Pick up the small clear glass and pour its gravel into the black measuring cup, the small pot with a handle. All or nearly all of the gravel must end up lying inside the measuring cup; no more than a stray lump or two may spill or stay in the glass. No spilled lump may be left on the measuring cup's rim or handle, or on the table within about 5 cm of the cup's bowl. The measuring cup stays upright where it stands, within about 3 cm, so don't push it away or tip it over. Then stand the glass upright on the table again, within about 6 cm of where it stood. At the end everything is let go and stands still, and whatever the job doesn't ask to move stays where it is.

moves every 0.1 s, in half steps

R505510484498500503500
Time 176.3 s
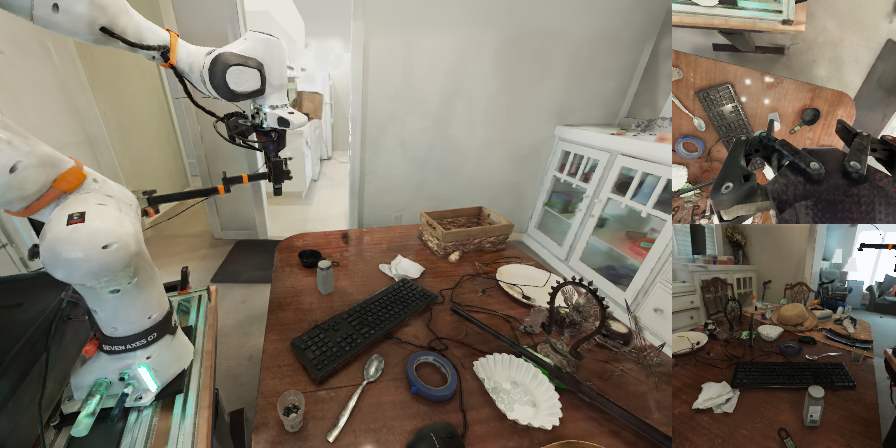C526 R460563427493599509465489593088e379471340

R511520468496498509500
R519534444492496514500
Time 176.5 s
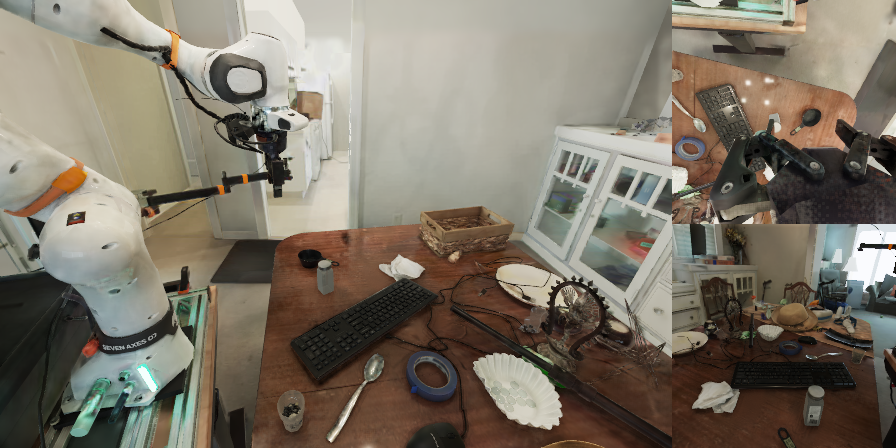C526 R460565425492599509466489593088e379471340

R526544425488496519500
R529550414487494520500
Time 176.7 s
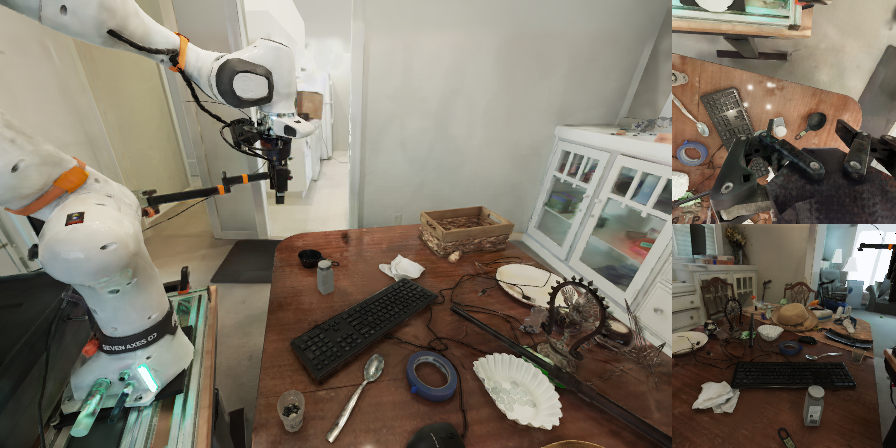C526 R462568420488599506466490593088e381470341

R529550412486494522500
R529550412485492524500
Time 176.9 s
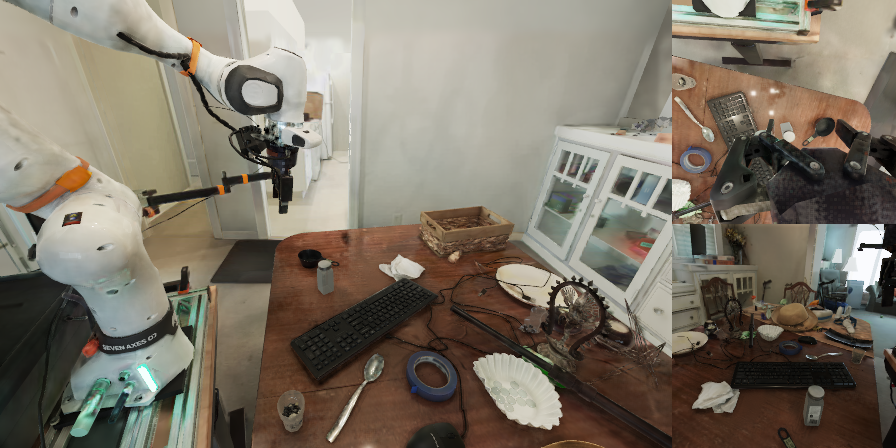C526 R464572414483598503466491593088e384469342

R526548412485492524500
R528548413486492525500
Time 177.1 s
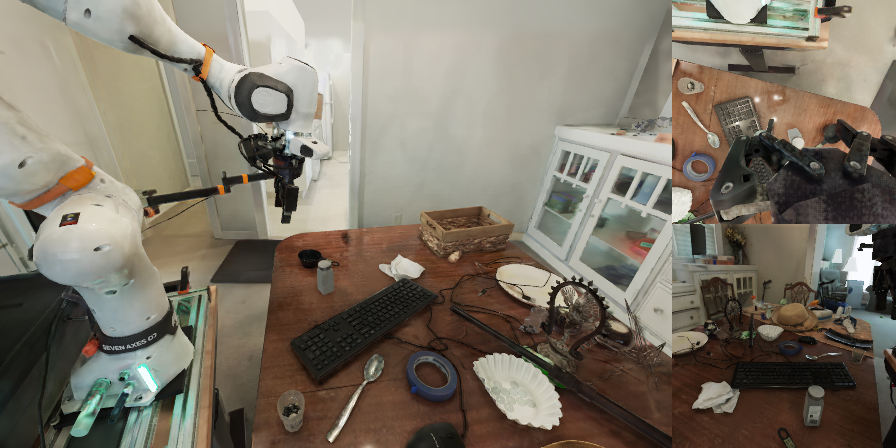C526 R466576408477597500465492593088e388468344

R526548415486492525500
R528546416486492525500
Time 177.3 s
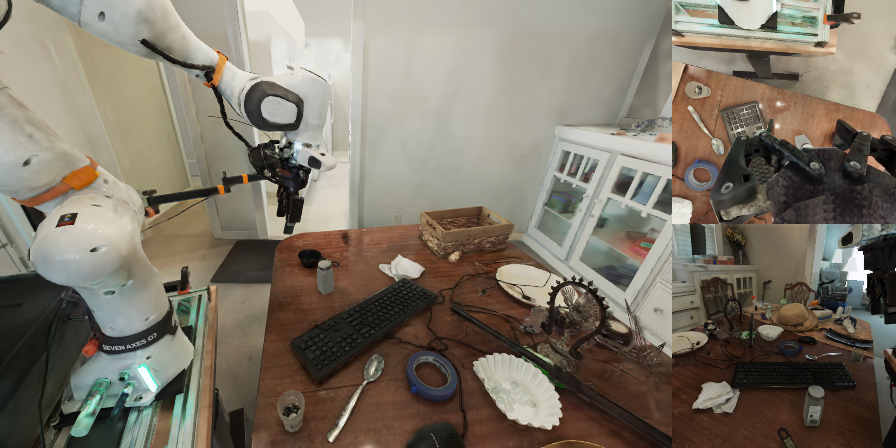C526 R468581402472596497464493593088e392468346

R528544416486492525500
R532542417486492525500
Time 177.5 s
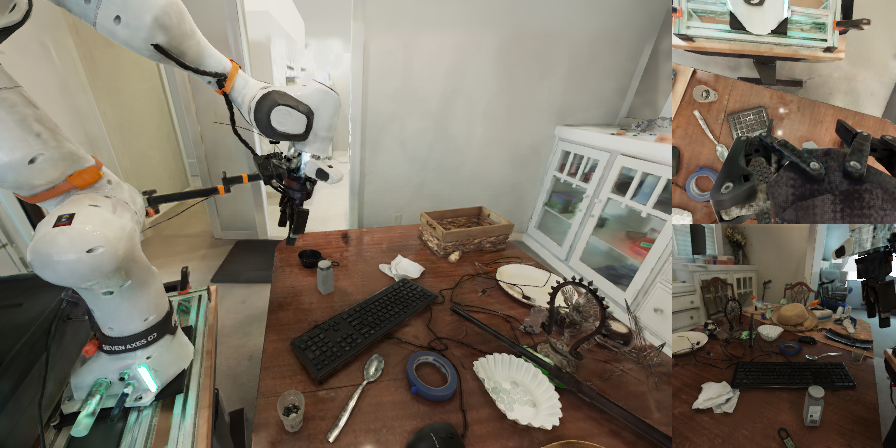C526 R469585396467594493463494593088e397467348

R532542417486494525500
R534542418486494525500
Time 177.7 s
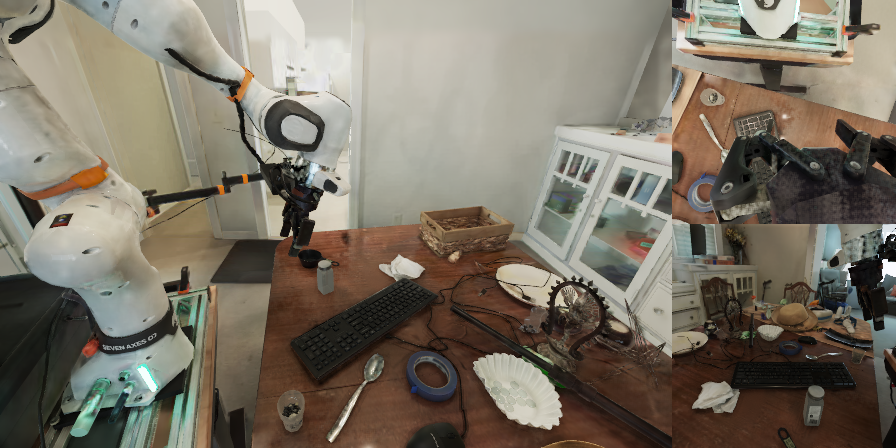C526 R471589390463592490463495593088e402467350

R534544418486492525500
R533544420485492526500
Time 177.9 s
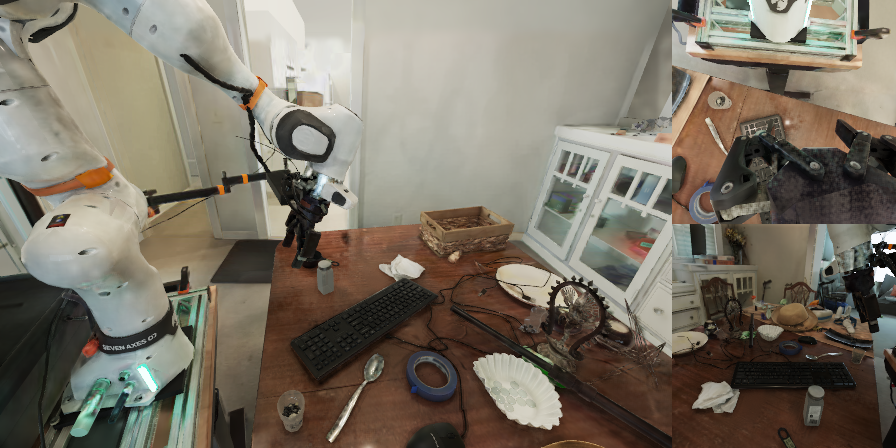C526 R473592384458590487462496592088e408467352

R533544420485492526500
R534544418485494526500
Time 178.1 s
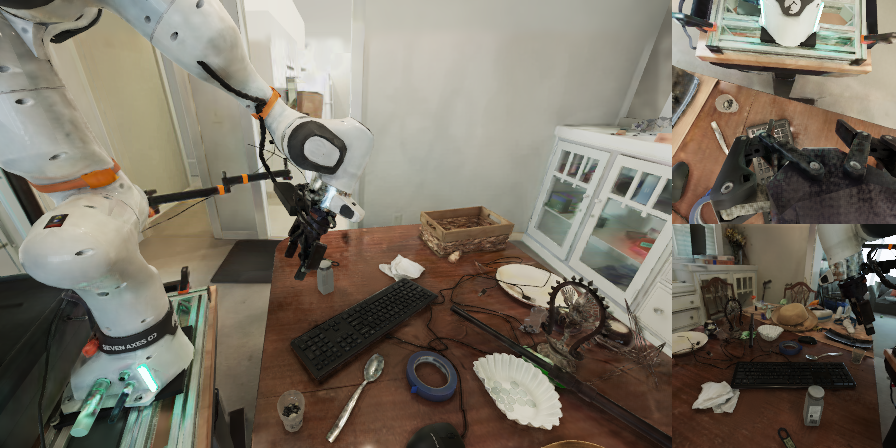C526 R475596378453587483461497592088e415467353

R534544418488494526500
R534546418488494526500
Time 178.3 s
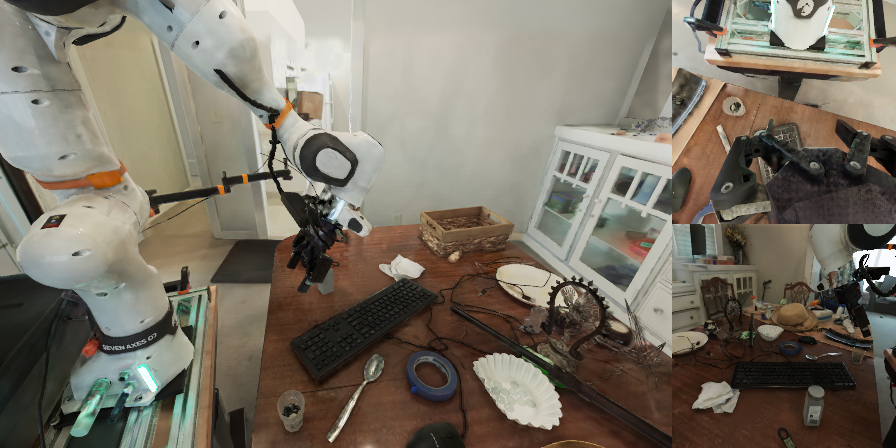C526 R476599374450585481460497592088e420468355

R534546418487494528500
R534546418487494528500
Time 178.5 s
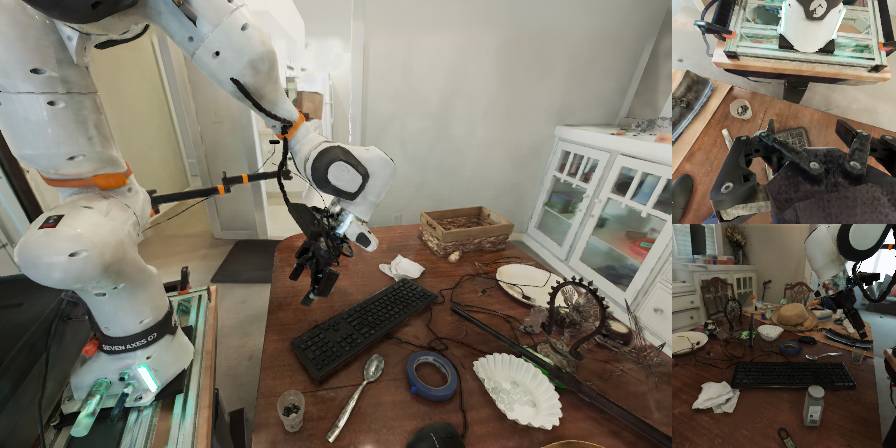C526 R478604366445580477460498591088e428470356

R534548418487492528500
R534550418487492528500
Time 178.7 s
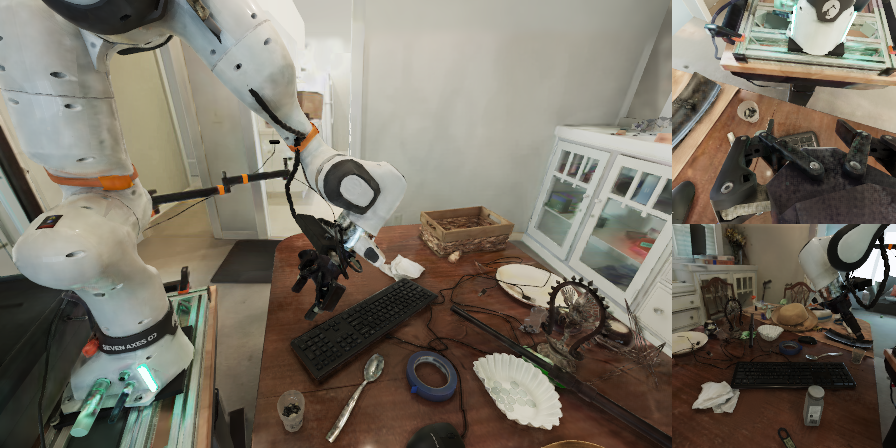C526 R480608360441576474458498591088e436473357

R531550418485494526500
R531552418485494526500
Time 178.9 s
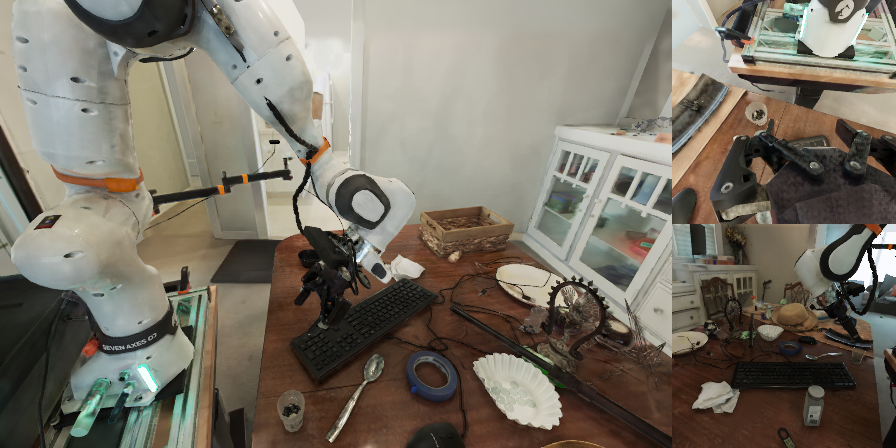C526 R481613355437572471457499590088e443476358

R531554418487494528500
R530554420488494526500
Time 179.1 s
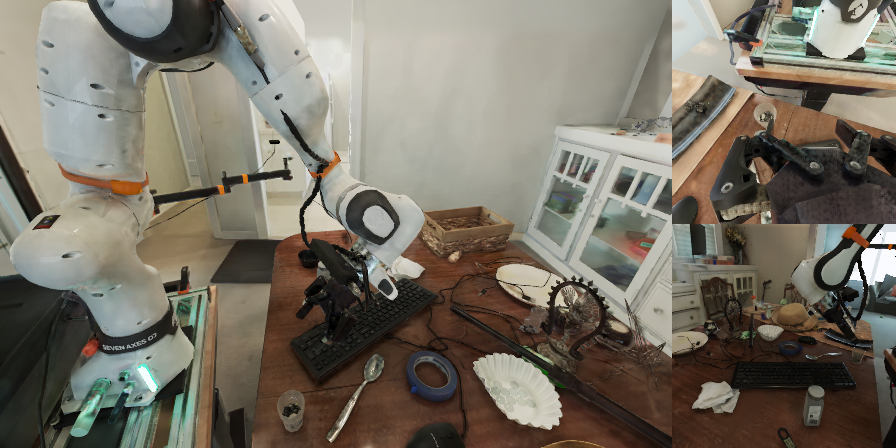C526 R483617349434568468456499590088e449480359

R529558422488494526500
R525556426486494525500
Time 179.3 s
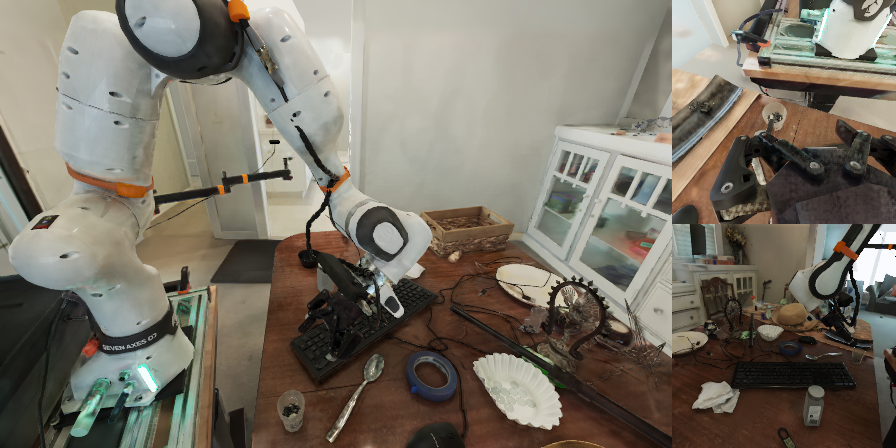C526 R484622344431563466455500589088e456485359

R522550437488494523500
R520542447490496520500
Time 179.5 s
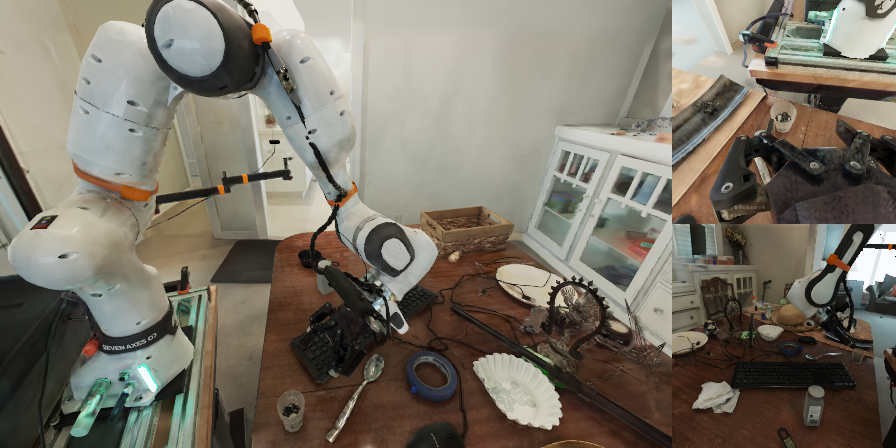C526 R485626340428559463455500589088e461490360

R518524463494496515500
R513518470495496514500
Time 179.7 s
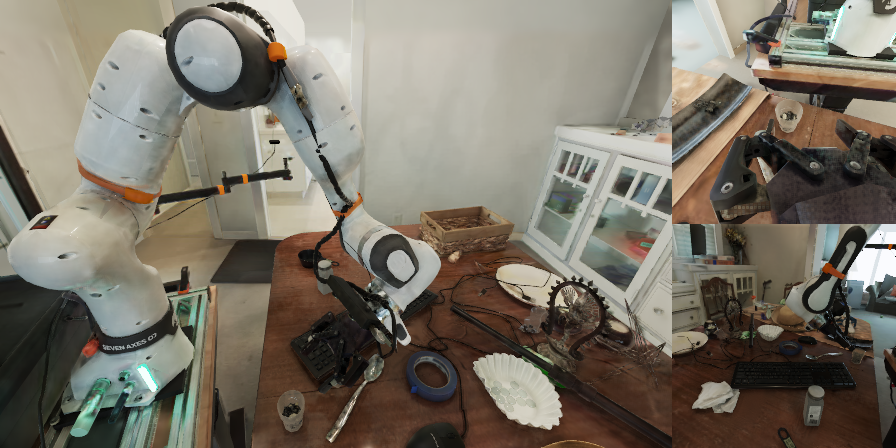C526 R485629337427556462454500589088e465494360

R510514473495496514500
R508512476494498511500
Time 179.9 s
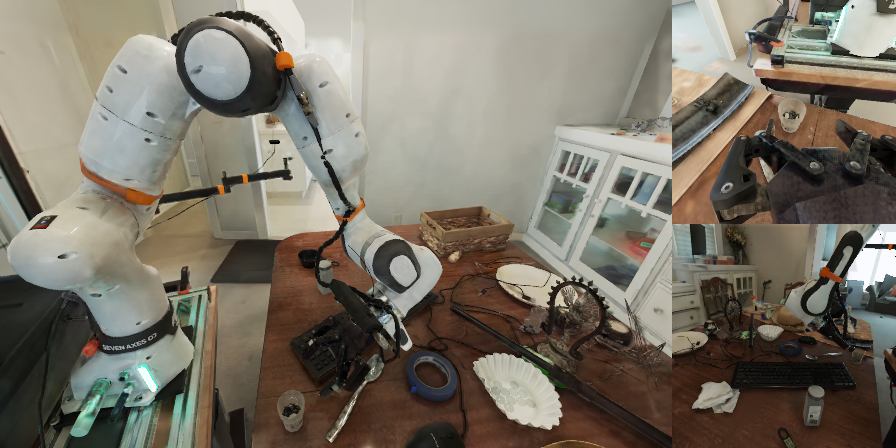C526 R486631336426554461454500589088e466496361

R507512478494498511500
R505512476496498509500
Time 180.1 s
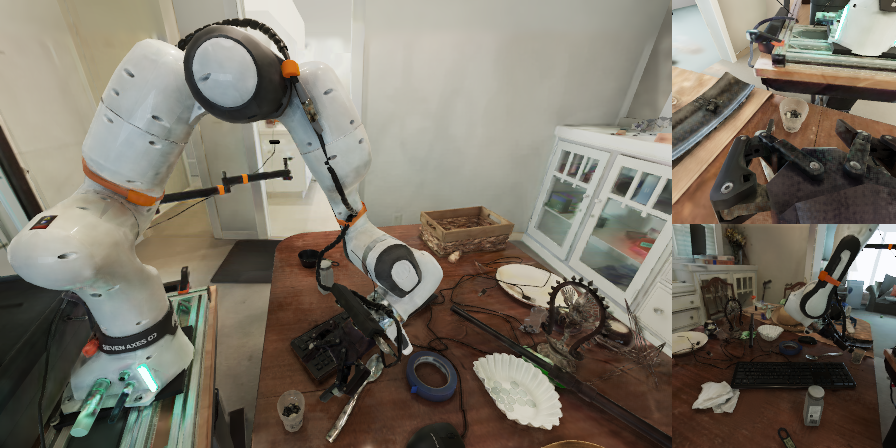C526 R486632335425553460453500588088e468498361

R504510478496498509500
R504508478496498509500
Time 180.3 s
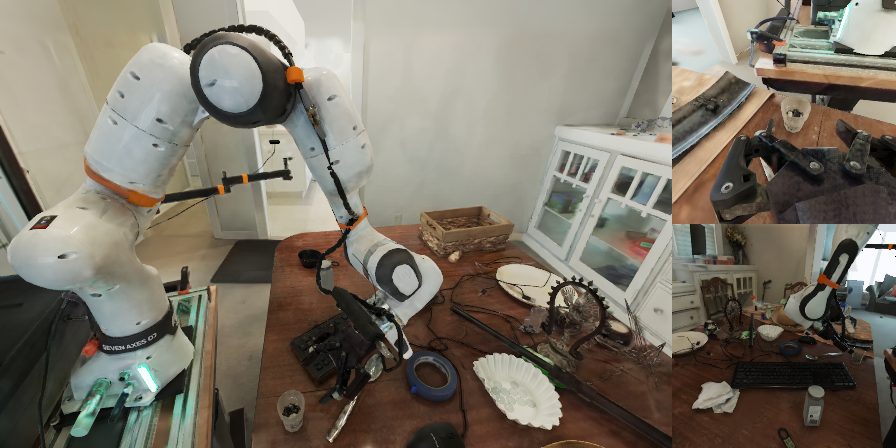C526 R485634335424552460453500588088e469499361

R506508479496498509500
R506504482497498508500
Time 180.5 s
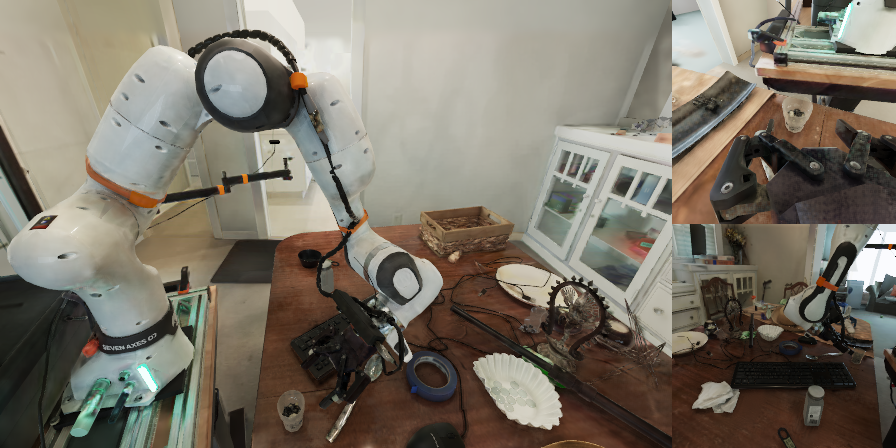C526 R485635334424551459453500588088e470500361

R506498485498498506500
R505494486498498506500
